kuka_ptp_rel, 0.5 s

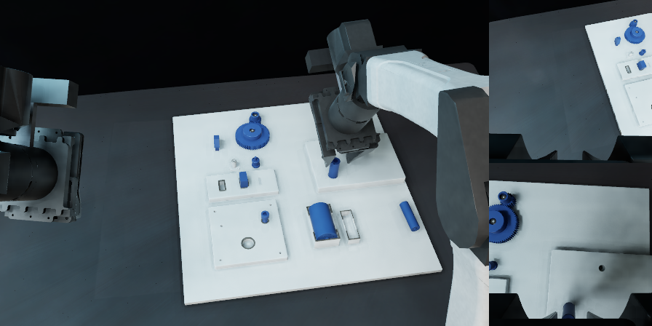R joints 3 110 81 -35 0 0, 421 -228 58, 44 3 -90, 5 -100 -1, 34. L joints -16 73 67 -46 0 0, 297 169 178, 59 -16 -79, -26 -97 0, 30. Camera -112 -3 708, 64 -9 -76, -15 -99 -2

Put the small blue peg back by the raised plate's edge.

R: PTP_REL {A1 7.17, A2 -5.53, A3 -2.96, A4 -2.43, A5 0.21, A6 -0.46}
R: GRIP(33.9)
L: GRIP(29.6)
